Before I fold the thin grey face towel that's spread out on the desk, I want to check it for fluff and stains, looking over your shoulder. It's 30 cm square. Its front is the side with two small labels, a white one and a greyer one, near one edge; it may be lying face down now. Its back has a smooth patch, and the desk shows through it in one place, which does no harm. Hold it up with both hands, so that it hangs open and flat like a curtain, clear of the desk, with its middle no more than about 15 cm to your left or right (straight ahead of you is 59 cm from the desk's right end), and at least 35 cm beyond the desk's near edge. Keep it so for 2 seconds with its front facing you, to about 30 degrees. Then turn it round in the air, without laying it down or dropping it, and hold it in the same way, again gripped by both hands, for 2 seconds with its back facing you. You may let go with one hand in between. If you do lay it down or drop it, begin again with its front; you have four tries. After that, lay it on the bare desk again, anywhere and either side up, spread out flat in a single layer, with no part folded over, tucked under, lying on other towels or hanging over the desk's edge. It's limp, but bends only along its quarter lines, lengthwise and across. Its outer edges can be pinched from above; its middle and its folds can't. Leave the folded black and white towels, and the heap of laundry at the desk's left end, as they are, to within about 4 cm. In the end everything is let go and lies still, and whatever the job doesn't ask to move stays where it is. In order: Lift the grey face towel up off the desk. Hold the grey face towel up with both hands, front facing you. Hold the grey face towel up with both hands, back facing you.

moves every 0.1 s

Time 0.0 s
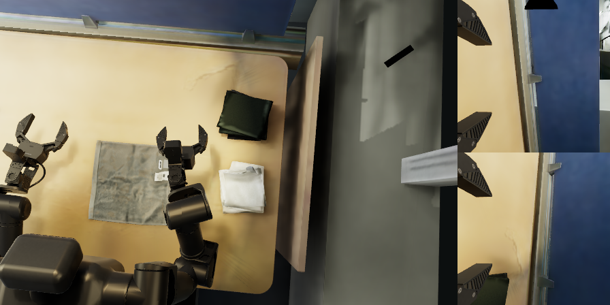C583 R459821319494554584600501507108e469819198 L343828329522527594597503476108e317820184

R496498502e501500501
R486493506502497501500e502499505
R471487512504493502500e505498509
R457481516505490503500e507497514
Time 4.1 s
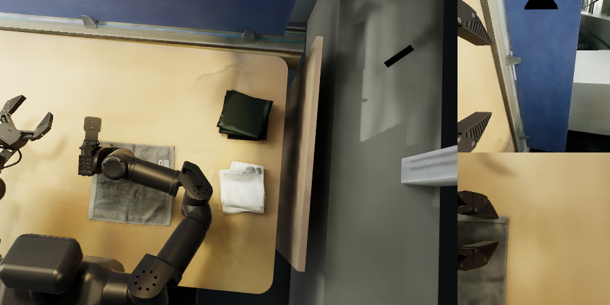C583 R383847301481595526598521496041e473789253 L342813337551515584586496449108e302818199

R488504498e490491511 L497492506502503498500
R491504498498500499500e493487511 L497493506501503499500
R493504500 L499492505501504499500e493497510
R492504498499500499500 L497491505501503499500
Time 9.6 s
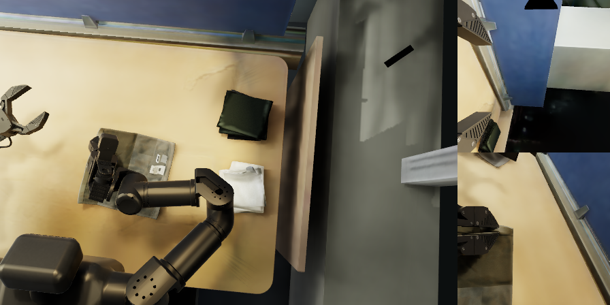C583 R389817304465572560586550490009e493775250 L349802337580496560560493420108e298815215

R517467504509504505492 L509498497501505498500
R518468505509504504492 L509498497501505497500
R518467506509505504492 L510497497501504497500
R519467506509505504492 L510498497501504498500
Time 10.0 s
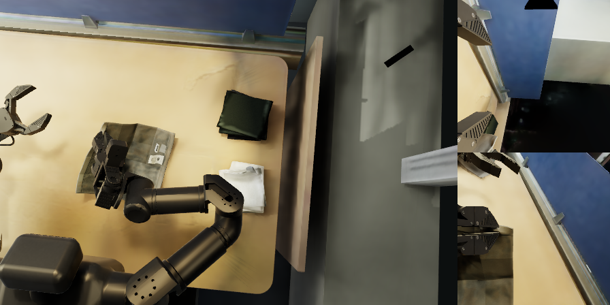C583 R397804306465561571582557491009e500772246 L353801336584493554554493416108e300815218

R519467506510504504492 L510497496502505498500
R520468506510505504492 L510497496502505498500
R519468506509505504492 L511498496501505498500
R520469505508505503492 L512498496501505497500
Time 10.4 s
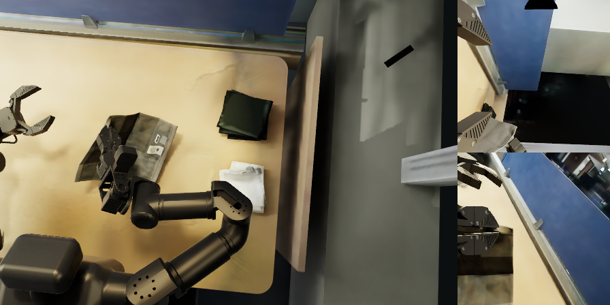C583 R405792308468549581578562494009e505770242 L357800334587489548547494412108e301816220

R521468506509506503492 L512497496501505497500
R521468507510506503492 L512498496501505498500
R521469507509506503492 L512497495502506498500
R522470507509506502492 L514498495502506497500
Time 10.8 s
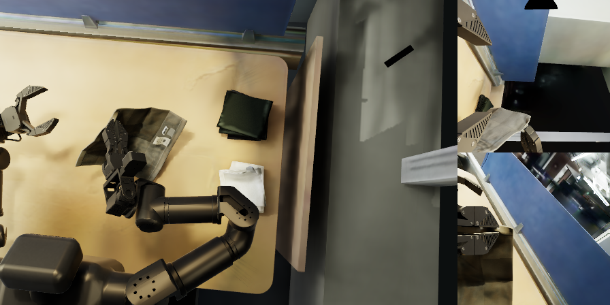C583 R413780311473537589575566495009e509768238 L362799332591486540540494408108e303816223

R522469507510506502492 L514498496502505497500
R523470507510507503492 L515497495501505497500
R524470507509508503492 L515497494501506498500
R523472507509507503492 L515497494502506498500
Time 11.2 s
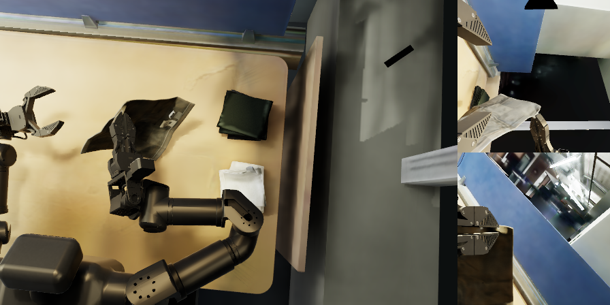C583 R422768314481524595573569497009e511766236 L368798330593482532532495405108e306816226

R523470507510508503492 L517497494502506497500
R525472508510509502492 L519498493502506497500
R521476508508508502492 L517499494501505498500
R520479507507509503492 L516499494501505498500
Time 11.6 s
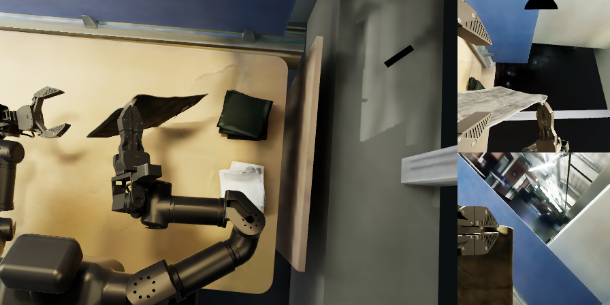C583 R432757317493511599570571497009e511766235 L374797327594478524524497403108e309817229

R519480506508509503492 L516498494502506498500
R514485505506506502492 L514499495501505498500
R512489505505506502492 L512498496501503498500
R511489504505506502492e494511502 L511499496501503498500
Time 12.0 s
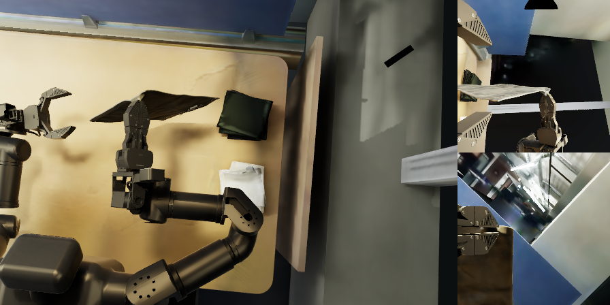C583 R438751319503502600568574497009e510767237 L380796325595474517517498402108e312817231

R508492504504505502492e495513501 L510499496501503499500
R506495502502503501492 L507500498
R505496502502503501492 L506499498500502499500
R506495502502503501492 L507499497e498498504
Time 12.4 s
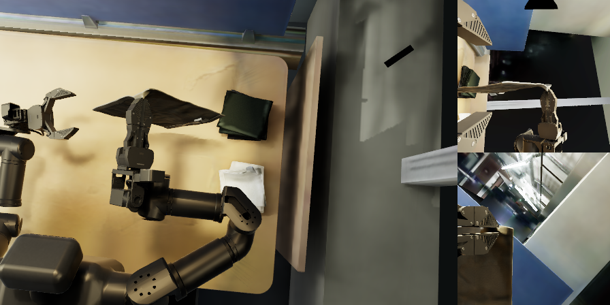C583 R440749320508499600566575496009e508770237 L382796324595473514514499401108e313817232

R506495502502503502492 L508499497501502499500e497497504
R505495501502503502492e495513498 L506501498
R504496502502503501492e494516498 L505500499500502499500
R505498502502503501492 L505499498
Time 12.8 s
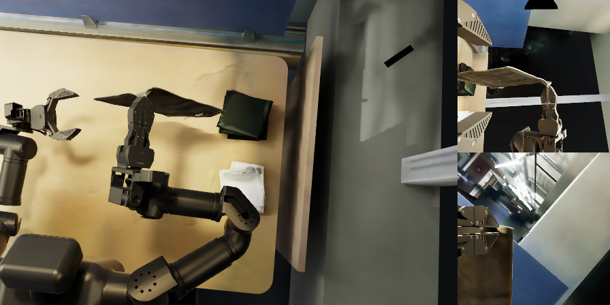C583 R442747321512496599565576495009e507774237 L385796323595472512512499401108e313816233

R503498501 L505499499
L502500499
hold
hold
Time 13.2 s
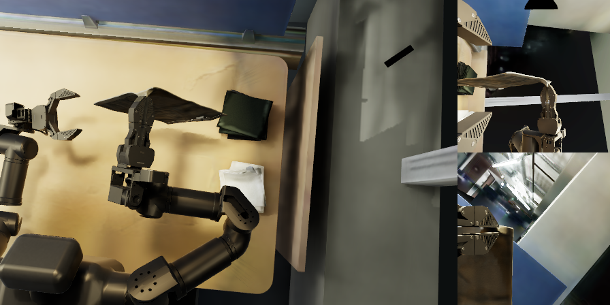C583 R443747321513495599565576495009e506774237 L385796323595472511511499401108e313816234

hold
hold
hold
hold
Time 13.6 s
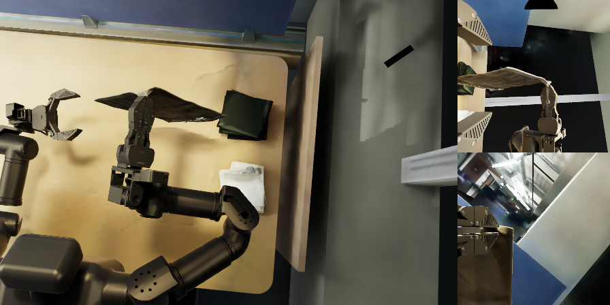C583 R443747321513495599565576495009e506774238 L385796323595472511512499401108e313816233

hold
hold
hold
hold
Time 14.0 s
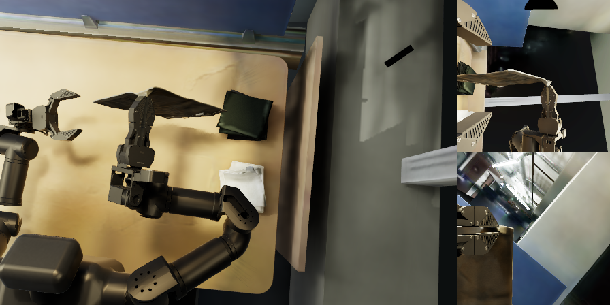C583 R443747321513495599565576495009e506774238 L385796323595472511512499401108e313816233

hold
hold
hold
hold
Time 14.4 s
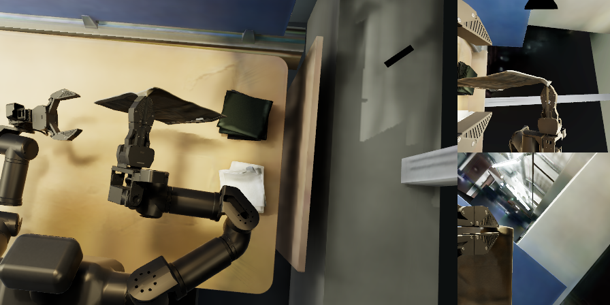C583 R443747321513495599565576495009e506774238 L385796323595472511512499401108e313816233

hold
hold
hold
hold
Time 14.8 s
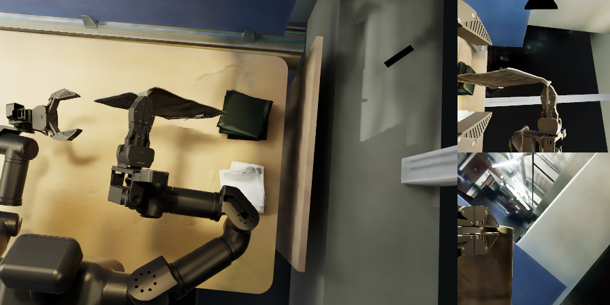C583 R443747321513495599565576495009e506774238 L385796323595472511512499401108e313816233

hold
hold
hold
hold
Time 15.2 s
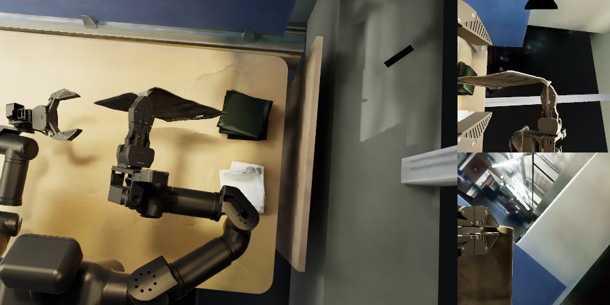C583 R443747321513495599565576495009e506774238 L385796323595472511512499401108e313816233

hold
hold
hold
hold
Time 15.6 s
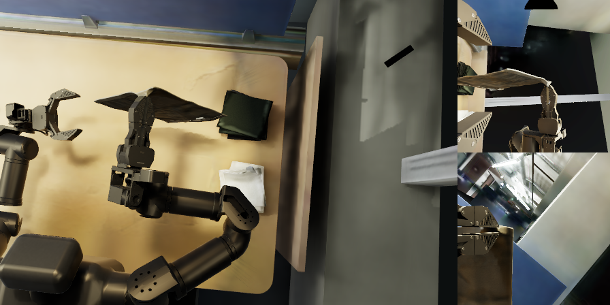C583 R443747321513495599565576495009e506774238 L385796323595472511512499401108e313816233

hold
hold
hold
hold
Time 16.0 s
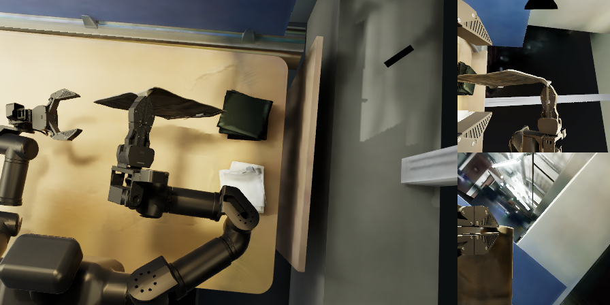C583 R443747321513495599565576495009e506774238 L385796323595472511512499401108e314816234

hold
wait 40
L514497506501501500488
L525494511501501500488
L528491511501501500490
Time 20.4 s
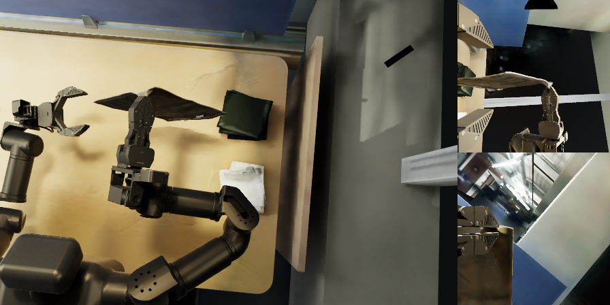C583 R443747321513495599565576495009e506774238 L392795325595472511511500401099e317816237

L521494508500500500495
L517495505500500500494e501495509
L515496503500501501495e497495508
L512497501
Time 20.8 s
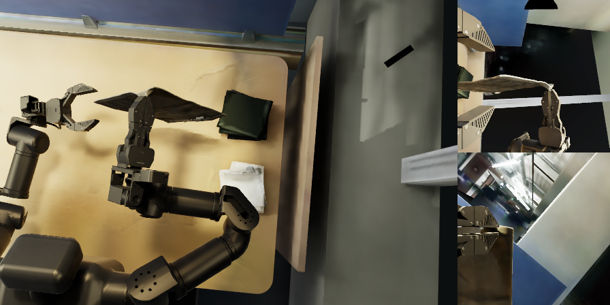C583 R443747321513495599565576495009e506774238 L398793327595472511511500401092e319814240

L510497501
L508498501
L508498501
L508498502
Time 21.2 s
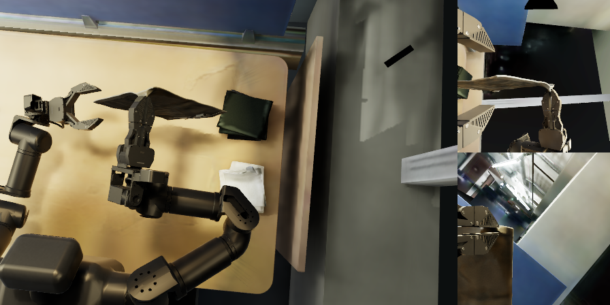C583 R443747321513495599565576495009e506774238 L401792328596472510511500401091e319814241

L508498501e496496505
L506499501e493495505
L503501500501500501460
L501500500500500500460
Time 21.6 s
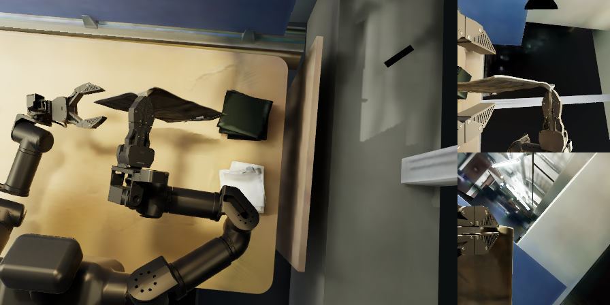C583 R443747321513495599565576495009e506774238 L403792328596472510511500401076e318813243

L500500500500500500460
L500500500500500500460
L500500500500500500460
L500500500500500500460
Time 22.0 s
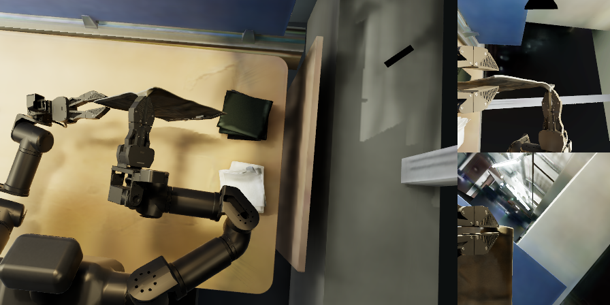C583 R443747321513495599565576495009e506774238 L403791328596472510511500401021e318813243

L500500500500500500472
L500500500500500500487
L500500500500500500492
L500500500500500500492
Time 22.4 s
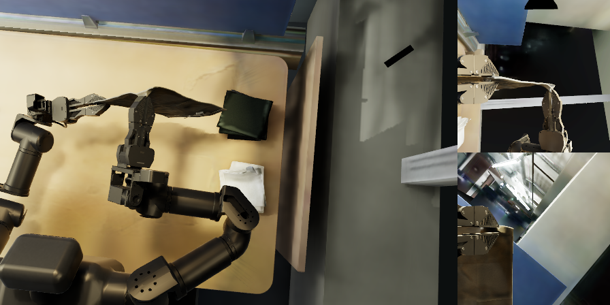C583 R443747321513495599565576495009e506774238 L403792328596472510511500401009e318813243

L500500500500500500492
hold
hold
hold
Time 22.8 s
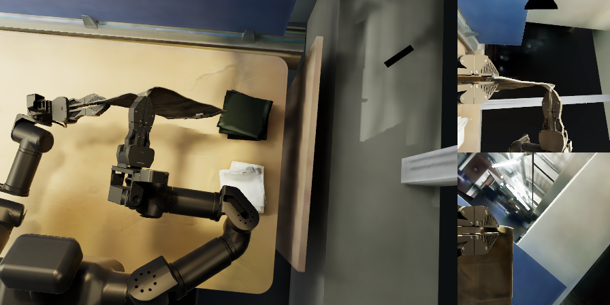C583 R443747321513495599565576495009e506774238 L403792328596472510511500401009e318813243

hold
R501501501499500506492 L492493497500500506492
R501502502498499512492 L484487493499500512492
R502505502498500515492 L479483489500500515492
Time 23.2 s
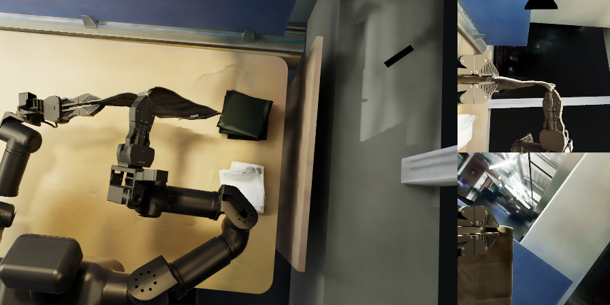C583 R443748322513499599556583494009e505777238 L399788327598483511511500401009e309810242

R503509501498500517492e487526497 L480484487499501516492
R504515501498500518492 L481486487499500517492
R505518501498501518492 L483486489499500518492
R504522500498501517492 L485489489499500518492
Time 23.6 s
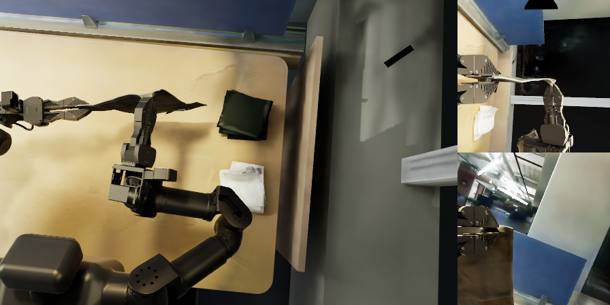C583 R444754322513506599534594490009e500786236 L392784322599508511511499401010e294802242

R504525500498500517492e485533483 L486490490500500517492
R504525501498500515492e484535479 L489494491500500515492
R505525500498501513492 L492496493500500513492
R504519500499501510492 L495498494499500510492
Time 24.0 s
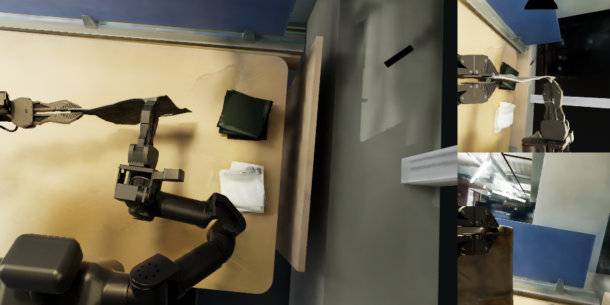C583 R445764322511511599515598488009e495796230 L388781318595528511511500401010e287793245

R504514500499501507492 L497499496499500507492
R503510500500501505492e492514487 L498501497500500505492
R503508500500501505492e491515486 L498501498500500505492
R503510500499500505492 L498502499499500505492
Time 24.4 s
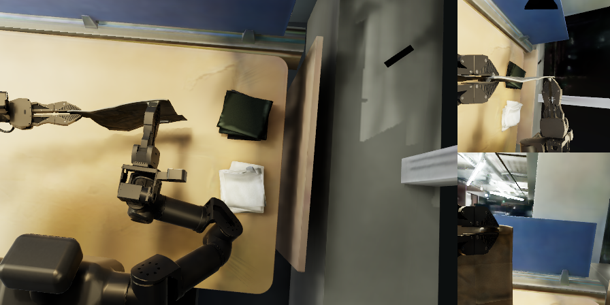C583 R445769322510513599507599487009e492801226 L387781317593535510511500401010e285790246

R503506500500500504492 L498501499500500504492
R503506500500501503492 L498501498500500504492
R503506500500501503492e494509490 L498501498499500504492
R503505500500500503492e493510489 L498501499499500503492
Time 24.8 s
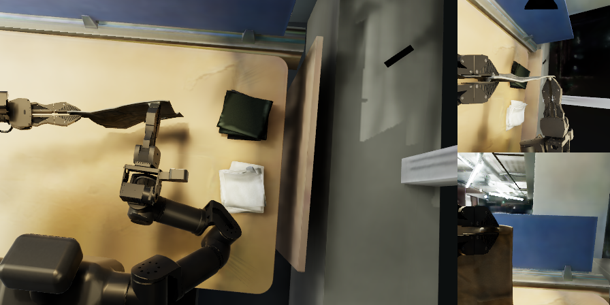C583 R446772322509514599502599486009e491803224 L387781317591539510511500401010e285788248

R503503500 L498501499
R503499500
R502498500
R502498500
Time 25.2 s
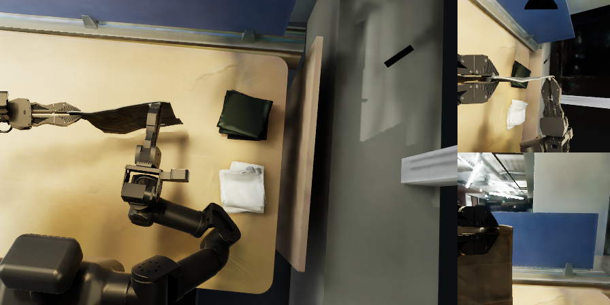C583 R446773322509515599501599485009e490804222 L387782316591540510511500401010e285787248

R503497500
R503497500
R503497500
R503498501
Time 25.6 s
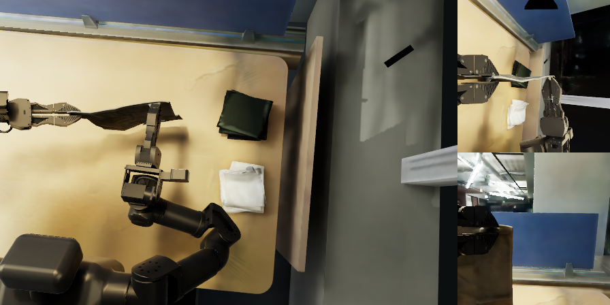C583 R446772322509514599501599485009e490805222 L387782316591540510511500401010e285787248

R503498501
R503498500
R503498500
R503498500
